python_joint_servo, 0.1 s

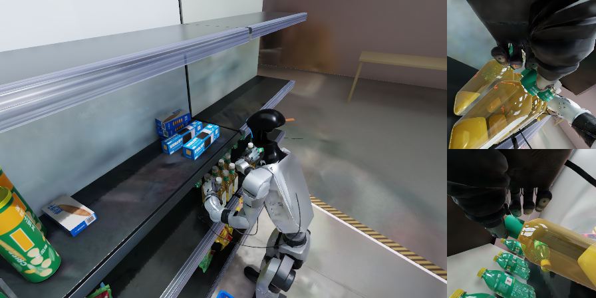R joints -63 -5 -45 23 -39 14 -73, 300 -343 170, 75 -66 -6, 64 75 -19, 23, tips 0 -82 142, -2 -119 140, 8 -81 91, 20 -85 88, 33 -89 77. L joints -38 -5 15 21 30 -50 -30, 259 17 165, -23 -76 -60, 91 -39 15, 22, tips -33 102 112, -31 137 111, -15 99 72, 1 101 74, 16 98 65. Camera -249 661 953, 49 -66 -57, -80 -60 0
right.servo_j([-1.091, -0.084, -0.786, 0.395, -0.688, 0.249, -1.279])
right.gripper.move(0.023)
right.move_thumb(0.000, -0.082, 0.142)
right.move_index(-0.002, -0.119, 0.140)
right.move_middle(0.008, -0.081, 0.091)
right.move_ring(0.020, -0.085, 0.088)
right.move_little(0.033, -0.089, 0.077)
left.servo_j([-0.669, -0.090, 0.266, 0.366, 0.522, -0.874, -0.530])
left.gripper.move(0.022)
left.move_thumb(-0.033, 0.102, 0.112)
left.move_index(-0.031, 0.137, 0.111)
left.move_middle(-0.015, 0.099, 0.072)
left.move_ring(0.001, 0.101, 0.074)
left.move_little(0.016, 0.098, 0.065)

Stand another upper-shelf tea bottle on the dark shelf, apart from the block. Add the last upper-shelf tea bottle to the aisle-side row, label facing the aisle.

right.servo_j([-1.087, -0.083, -0.796, 0.406, -0.677, 0.238, -1.285])
right.gripper.move(0.061)
right.move_thumb(-0.002, -0.078, 0.143)
right.move_index(-0.003, -0.122, 0.141)
left.servo_j([-0.664, -0.091, 0.264, 0.370, 0.538, -0.879, -0.521])
left.gripper.move(0.052)
left.move_thumb(-0.035, 0.099, 0.113)
left.move_index(-0.031, 0.138, 0.112)
